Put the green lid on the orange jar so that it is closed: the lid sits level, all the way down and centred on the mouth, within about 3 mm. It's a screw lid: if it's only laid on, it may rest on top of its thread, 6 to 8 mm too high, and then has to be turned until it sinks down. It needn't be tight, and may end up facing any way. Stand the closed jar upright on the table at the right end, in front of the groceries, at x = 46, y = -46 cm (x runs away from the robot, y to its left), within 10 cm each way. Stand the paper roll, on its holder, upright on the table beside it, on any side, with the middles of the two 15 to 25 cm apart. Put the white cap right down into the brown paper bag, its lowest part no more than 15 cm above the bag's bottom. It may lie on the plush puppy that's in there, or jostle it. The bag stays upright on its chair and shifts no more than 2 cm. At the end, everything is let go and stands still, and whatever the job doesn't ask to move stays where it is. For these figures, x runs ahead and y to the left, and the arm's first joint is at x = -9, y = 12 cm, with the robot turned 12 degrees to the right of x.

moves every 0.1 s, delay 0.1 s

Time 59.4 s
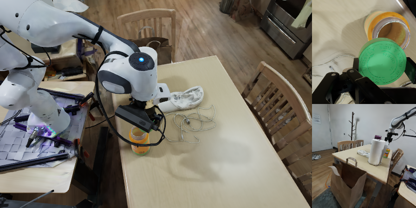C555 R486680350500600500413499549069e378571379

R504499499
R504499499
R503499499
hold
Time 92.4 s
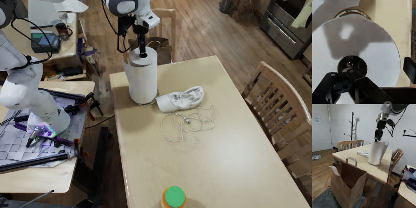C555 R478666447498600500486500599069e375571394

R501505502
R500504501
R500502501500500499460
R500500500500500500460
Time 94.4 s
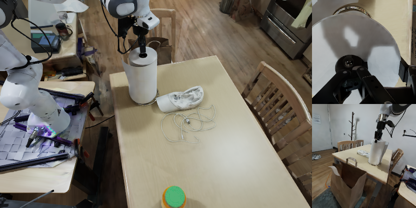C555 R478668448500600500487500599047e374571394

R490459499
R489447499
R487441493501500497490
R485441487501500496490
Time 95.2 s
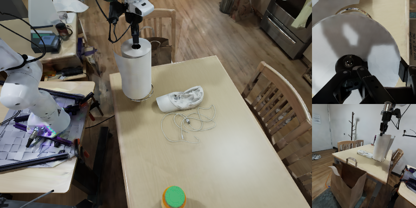C555 R471649439498600498488502599046e364569392

R492491449501498498490
R492492449501499497490
R495491450502499497490
R496490451502498496490
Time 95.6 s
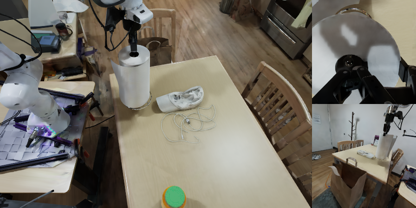C555 R470650427497600498489502599046e359569390

R499490452501498496490
R502491452501498496490
R505492452501498496490
R508492451500498496490
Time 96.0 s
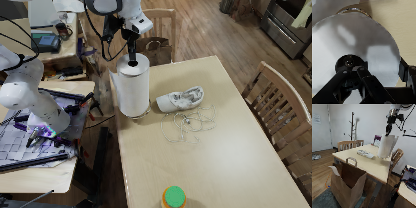C555 R470650411496600499489500599046e356569389

R510492450499498495490
R512492450499497495490
R515493451499497495490
R517493451499497495490
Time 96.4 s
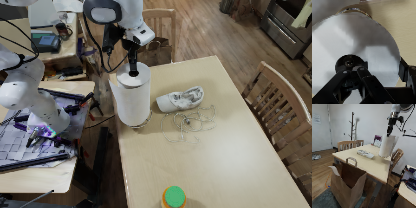C555 R472650399496600500489499599046e356569387

R519494451498497495490
R522495451498498495490
R524494451498498495490
R526493451498497495490
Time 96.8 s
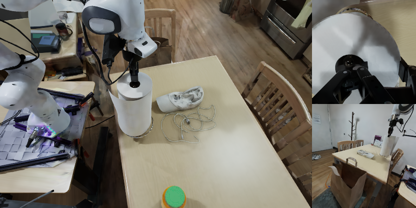C555 R474652384496600500490499599046e358569386

R527491450498497495490
R527491450498497495490
R527490449498497495490
R528490449498497495490
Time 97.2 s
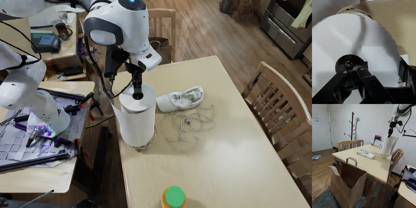C555 R478652372496600500489499599046e362569384

R528491448497497495490
R528491448497498496490
R527493450497498496490
R526495452498497496490
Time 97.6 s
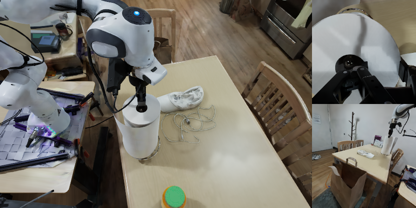C555 R482653359496600500490500599046e367569382

R525498455498497496490
R524501458497497496490
R523504462497497495490
R522506464497497495490
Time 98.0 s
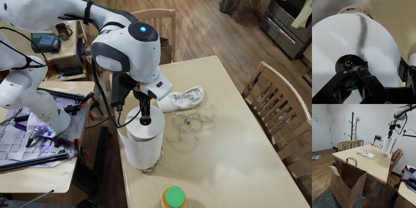C555 R486657347496600500490499599046e374570380

R519501473498497495490
R516502478498497496490
R515502482498497496490
R514499486498498495490
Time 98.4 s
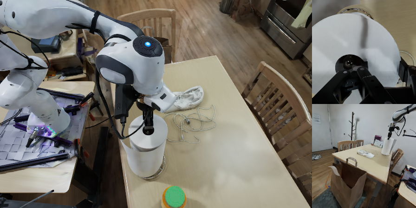C555 R488662341496600500489500599046e378571378

R513500487498498495490
R512500488498498495490
R510500489498498495490
R509498490498497495490
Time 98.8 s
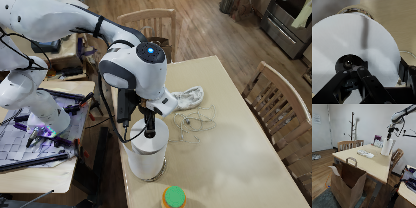C555 R489665340495600500489500599046e380572378

R508498491498497495490
R507499491498497495490
R507500492498498495490
R506501492498498495490
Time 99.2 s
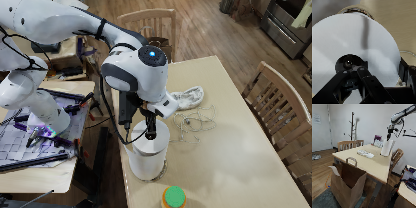C555 R490667340495600499489500599046e382572378

R506501492498498495490
R506501492498498495490
R506501492498498495490
R506501492498498495490
R500500500500500500490
hold
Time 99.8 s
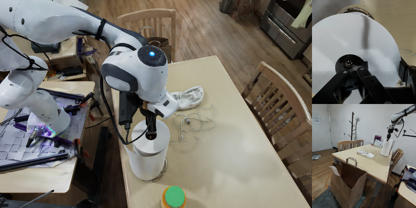C555 R490667340496600499489500599046e381572378

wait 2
R498501502500499499490
R495501503500499498490
R495501504
R493502505501498497490
R491502507501498496490
R491502507501498496490
R492502507501498496490
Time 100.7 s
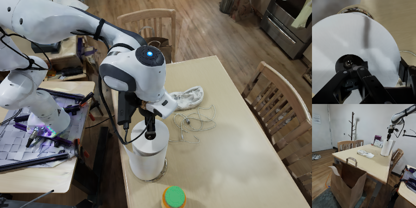C555 R489667340497600499489501599046e380572378

R494502506501498497490
R496501506501498498490
R496501506501498498490
R497501506501498498522
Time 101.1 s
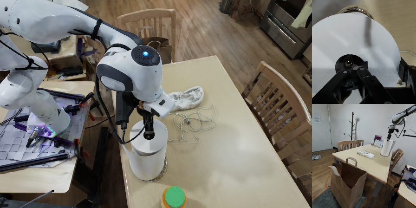C555 R488667340498600499489501599046e378571378

R497501505501498498522
R498500505501498499522
R501498502501499499516
R502495499500500499507
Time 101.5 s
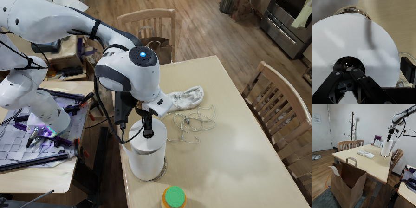C555 R487669342499600500487500599064e377571379

R503495497
R502497497
R502498497
R502499497
